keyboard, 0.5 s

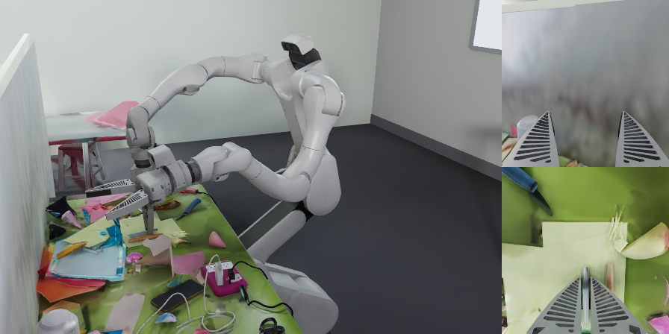R -357 798 1554, 0 100 0, 45 0 -89, 13. L -365 493 1087, -80 11 -59, -60 -8 80, 119. Base. Camera 821, 0 34 94, 100 0 0

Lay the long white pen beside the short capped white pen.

R> d3 r40 w6 e4 z20
